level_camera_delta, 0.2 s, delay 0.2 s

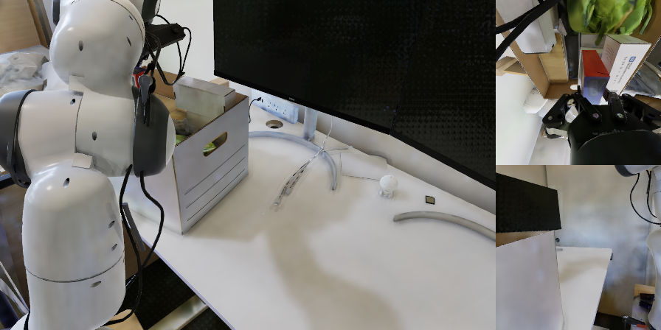R -315 410 950, -31 93 21, -55 0 -83, 54. Camera 734, 0 59 80, 100 0 0

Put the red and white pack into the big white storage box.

R502461496500500500535
